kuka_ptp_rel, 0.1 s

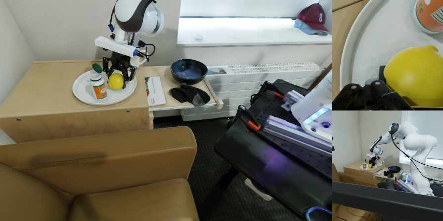R joints 7 60 23 -83 7 144 70, 632 381 66, -8 41 -91, 86 49 14, 64. Camera 103 629 498, 47 -50 -72, -69 -72 5

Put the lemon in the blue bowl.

PTP_REL {A1 -0.59, A2 -1.27, A3 0.18, A4 -0.89, A5 0.17, A6 -0.52, A7 -0.15}
GRIP(24.5)
